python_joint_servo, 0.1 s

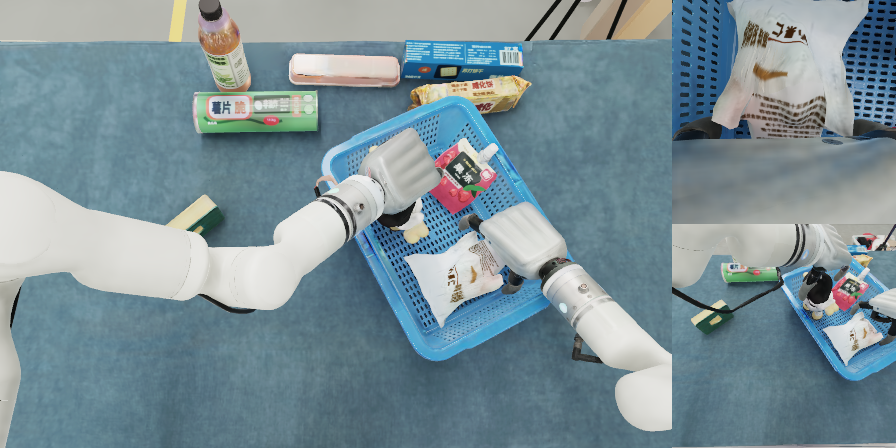R joints 31 -77 0 -92 -70 50 -28, 337 -252 49, -14 24 -96, 85 52 1, 103, tips -16 70 139, -26 164 139, -30 80 95, -44 83 74, -59 83 63. L joints -91 -94 -16 -87 9 39 79, 408 -97 142, 0 1 -100, 56 -83 -1, 101, tips 0 70 139, 9 163 144, 25 82 91, 38 85 75, 54 87 61. Camera 167 -4 841, 27 -2 -96, 0 -100 2
right.servo_j([0.540, -1.347, 0.003, -1.609, -1.229, 0.866, -0.494])
right.gripper.move(0.103)
right.move_thumb(-0.016, 0.070, 0.139)
right.move_index(-0.026, 0.164, 0.139)
right.move_middle(-0.030, 0.080, 0.095)
right.move_ring(-0.044, 0.083, 0.074)
right.move_little(-0.059, 0.083, 0.063)
left.servo_j([-1.593, -1.637, -0.276, -1.517, 0.156, 0.684, 1.384])
left.gripper.move(0.101)
left.move_thumb(0.000, 0.070, 0.139)
left.move_index(0.009, 0.163, 0.144)
left.move_middle(0.025, 0.082, 0.091)
left.move_ring(0.038, 0.085, 0.075)
left.move_little(0.054, 0.087, 0.061)

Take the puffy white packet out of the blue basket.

right.gripper.move(0.061)
right.move_thumb(-0.014, 0.082, 0.133)
right.move_index(-0.027, 0.150, 0.143)
left.gripper.move(0.061)
left.move_thumb(0.000, 0.081, 0.134)
left.move_index(0.012, 0.151, 0.147)
